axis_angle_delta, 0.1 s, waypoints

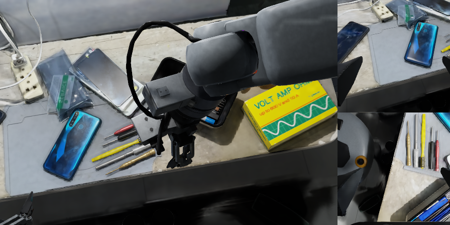R 333 40 173, -9 33 -94, 97 26 0, 97. L 298 340 148, 79 -20 -58, -25 -97 -1, 98. Camera 117 55 956, 33 -6 -94, -17 -99 0

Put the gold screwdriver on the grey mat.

right position: -0.4 -3.0 2.8; rotation: -0.50 -0.82 0.29 0.7; gripper: 9.8
